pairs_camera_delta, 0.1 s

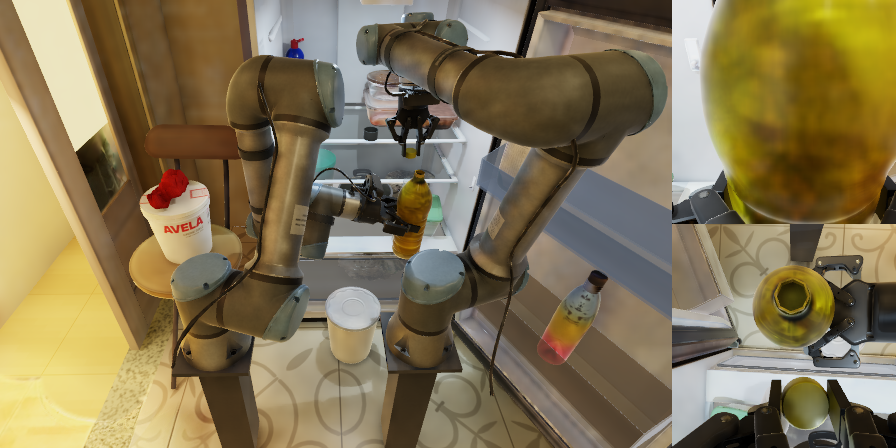R 197 -190 1043, 4 90 43, -100 7 -6, 32. L 218 -12 1091, 95 20 22, 6 61 -79, 81. Camera 878, 2 -80 -60

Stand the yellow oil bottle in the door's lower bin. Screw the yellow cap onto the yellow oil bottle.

R: position x=-1 y=+1 z=-3 rotation rx=-0.9 ry=-1.8 rz=-0.8 grip=-32 | L: position x=+1 y=-2 z=+0 rotation rx=+0.1 ry=+0.5 rz=-0.1 grip=-40
